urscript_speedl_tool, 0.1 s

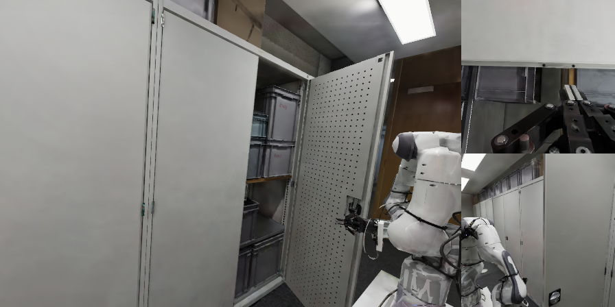R 633 406 933, -93 8 35, -7 -100 3, 1. Camera 835, 1 9 100, 100 -9 0

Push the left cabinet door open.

speedl(in_tool([0.031, 0.002, 0.140, -0.02, -0.08, 0.01]), a=5)
rq_move(251)
